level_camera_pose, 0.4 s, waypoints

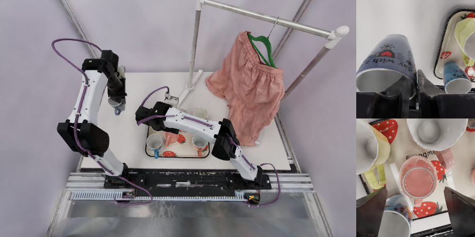R -66 707 361, 19 80 57, 95 1 -32, 82. L -285 617 449, -4 96 27, 100 2 8, 9. Camera 856, -2 87 49, 100 3 0
R484677340519580557595501468082 L429654362496596527600502508009

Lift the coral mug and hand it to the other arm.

R485678340521580556595498468083 L429654362496596528600501508000
